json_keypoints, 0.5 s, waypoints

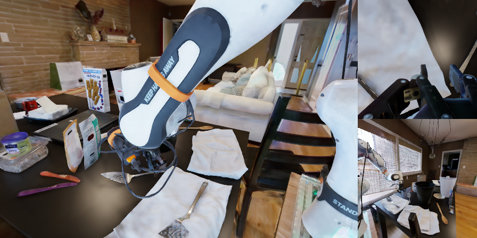R 486 166 100, 4 -17 -98, 95 -30 9, 37. Camera 155 496 483, 54 -74 -39, -80 -60 3
{"arm": {"points": [480.9, 186.4, 217.7, 459.0, 174.6, 96.9, 512.8, 157.6, 102.1]}}

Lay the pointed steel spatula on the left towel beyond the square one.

{"arm": {"points": [591.2, 148.3, 191.9, 566.9, 163.3, 71.9, 614.2, 132.5, 71.8]}}
